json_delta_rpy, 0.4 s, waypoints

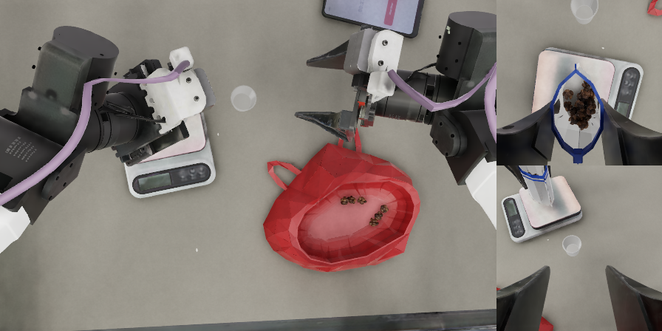R 418 -128 141, 19 92 -35, 98 -20 1, 68. L 378 69 106, 25 -59 -77, -91 -40 1, 46. Camera 302 0 706, 2 -9 -100, 2 -100 9

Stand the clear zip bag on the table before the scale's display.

{"right": {"rotation": {"roll": 0.0, "pitch": -0.1, "yaw": 0.1}}, "left": {"position": {"x": -2.3, "y": -23.1, "z": 1.4}, "rotation": {"roll": 0.2, "pitch": -1.0, "yaw": -0.1}, "grip": 0.43}}
